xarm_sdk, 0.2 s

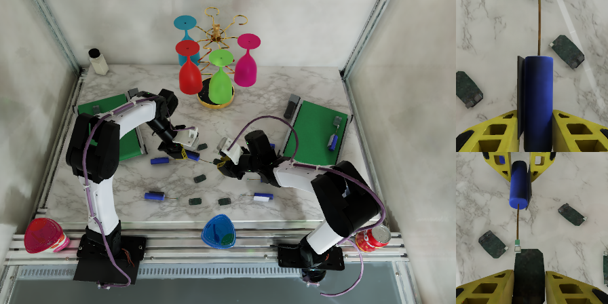R 277 -16 76, 28 75 -59, 94 -35 0, 23. L 311 110 64, -21 -49 -84, -95 30 5, 22. Camera -175 -30 946, 49 0 -87, 4 -100 3
right.set_servo_cartesian([277.3, -15.6, 75.8, 179.7, -53.6, 69.7])
right.set_gripper_position(211)
left.set_servo_cartesian([310.7, 109.9, 64.3, 176.4, -32.2, -105.8])
left.set_gripper_position(200)

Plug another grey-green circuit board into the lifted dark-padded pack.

right.set_servo_cartesian([273.0, -20.2, 69.2, 181.2, -52.2, 68.0])
right.set_gripper_position(363)
left.set_servo_cartesian([315.1, 119.8, 63.6, 177.1, -31.0, -106.2])
left.set_gripper_position(0)
